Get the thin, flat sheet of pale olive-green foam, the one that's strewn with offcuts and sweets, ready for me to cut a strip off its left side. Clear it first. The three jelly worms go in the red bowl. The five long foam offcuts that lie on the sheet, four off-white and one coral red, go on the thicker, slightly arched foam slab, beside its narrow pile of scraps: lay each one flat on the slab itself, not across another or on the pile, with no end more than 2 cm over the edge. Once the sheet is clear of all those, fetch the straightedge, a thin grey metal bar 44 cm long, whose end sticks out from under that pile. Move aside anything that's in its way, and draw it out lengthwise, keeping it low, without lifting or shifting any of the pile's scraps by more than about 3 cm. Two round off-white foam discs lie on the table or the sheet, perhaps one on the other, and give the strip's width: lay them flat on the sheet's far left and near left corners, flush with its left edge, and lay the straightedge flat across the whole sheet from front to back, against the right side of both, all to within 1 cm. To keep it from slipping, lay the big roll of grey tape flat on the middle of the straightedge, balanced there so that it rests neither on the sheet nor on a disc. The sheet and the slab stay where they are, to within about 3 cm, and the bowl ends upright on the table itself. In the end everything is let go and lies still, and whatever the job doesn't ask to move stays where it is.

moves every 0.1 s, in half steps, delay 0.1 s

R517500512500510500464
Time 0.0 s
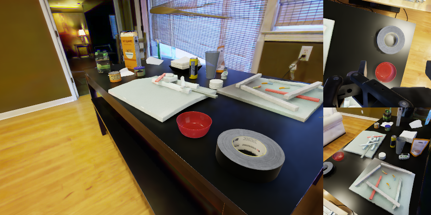C528 R559467350513597481433494426088e636401281

R533500522503518501464
R556500537504532503466
R572500547505542502477
R585500550508548503487
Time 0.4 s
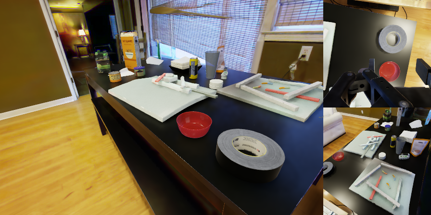C528 R563467354511597479427494432060e637401281

R587500551510550502500
R587502549510550502500
R585502550512550501500
R585504550512550501500
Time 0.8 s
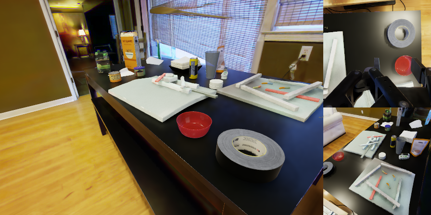C528 R575466362505598479413494451051e638401278

R585504550511550499500
R584504548511552499500
R582504549511552499500
R582504549511550499500
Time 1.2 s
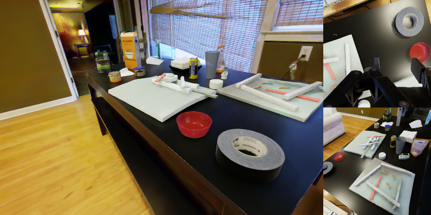C528 R588466371500598482404495474051e639402276

R582502549510550497500
R583502550510550497500
R583502550510550497500
R582502553509552496500
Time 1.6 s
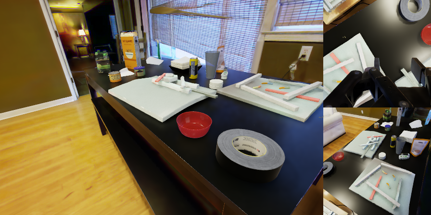C528 R600467379496599485400496498051e639402275

R582502553509552496500
R581502556508552494500
R580502559506550495500
R582500562505550493500
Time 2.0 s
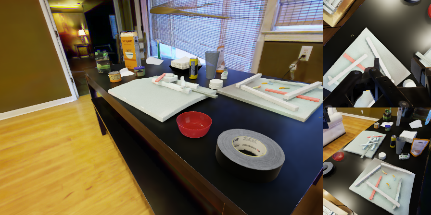C528 R612467386494599490403496523051e638402275

R581498565505550493500
R582498567505550493500
R582498567504552494500
R585498567503552492500
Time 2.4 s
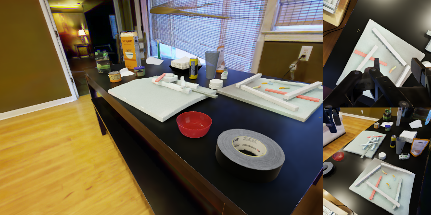C528 R624467394494600495411497545051e636401278

R585498567503552492500
R581514565503548492500
R576532563503546492500
R570542557501542493500
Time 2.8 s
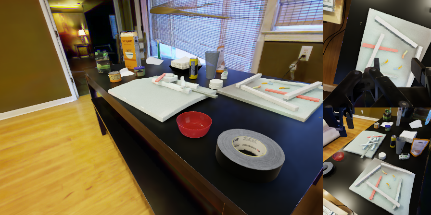C528 R636468402494600498424497565051e634400283

R561558548501536493500
R553570543501532493500
R547578537501528493500
R538590528499524494500
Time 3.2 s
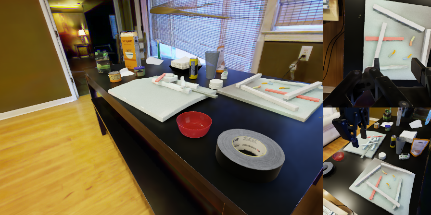C528 R645477409496600499437498577051e633400290

R535594521499522494500
R530596516500518496500
R527596514502516495500
R523598511503514496500
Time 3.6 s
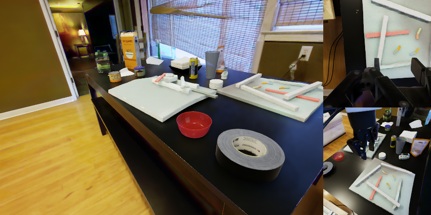C528 R649491413498600499444500583051e633400296

R520598508501514497500
R516598505501512497500
R514598506502512499500
R512598505502512499500
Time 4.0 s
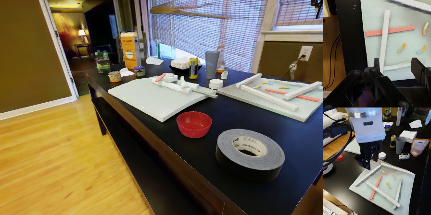C528 R652505414500600499448500585051e632400302

R509600505502512499500
R507600505501510502500
R507600505501510502500
R507600505501508502500
